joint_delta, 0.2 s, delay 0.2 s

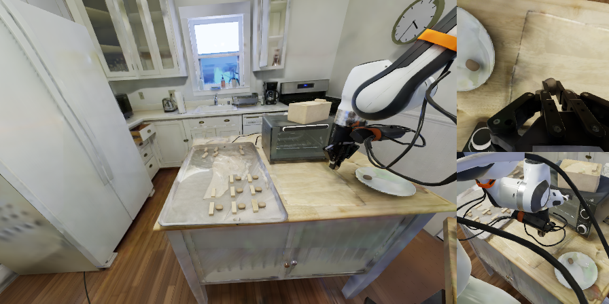R joints -20 0 3 -151 -2 151 14, 411 -123 93, 1 1 -100, 49 87 1, 16. Camera 298 483 428, 71 -53 -47, -63 -78 -7

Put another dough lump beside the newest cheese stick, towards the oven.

R545563546578472475453484
